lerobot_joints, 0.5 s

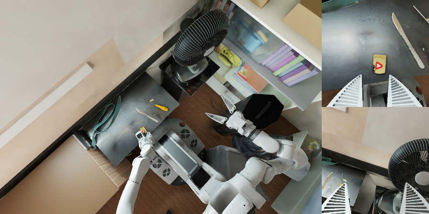R joints -132 -38 111 -167 124 -68 -25, 357 -333 346, 94 0 -33, 10 -95 30, 119. L joints -19 48 112 -114 -150 24 58, 539 84 53, 35 -11 -93, -16 -99 6, 53. Camera 415 35 1300, 15 -15 -98, -70 -71 0
{"right_j1.pos": -131.6, "right_j2.pos": -38.4, "right_j3.pos": 111.1, "right_j4.pos": -167.2, "right_j5.pos": 124.4, "right_j6.pos": -67.5, "right_j7.pos": -25.2, "right_grip.pos": 99, "left_j1.pos": -18.5, "left_j2.pos": 47.6, "left_j3.pos": 112.3, "left_j4.pos": -113.9, "left_j5.pos": -150.5, "left_j6.pos": 24.0, "left_j7.pos": 57.6, "left_grip.pos": 44}

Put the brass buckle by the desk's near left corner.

{"right_j1.pos": -131.6, "right_j2.pos": -38.4, "right_j3.pos": 111.1, "right_j4.pos": -167.2, "right_j5.pos": 124.4, "right_j6.pos": -67.5, "right_j7.pos": -25.2, "right_grip.pos": 99, "left_j1.pos": -26.1, "left_j2.pos": 40.2, "left_j3.pos": 120.0, "left_j4.pos": -108.8, "left_j5.pos": -152.8, "left_j6.pos": 25.5, "left_j7.pos": 52.0, "left_grip.pos": 44}
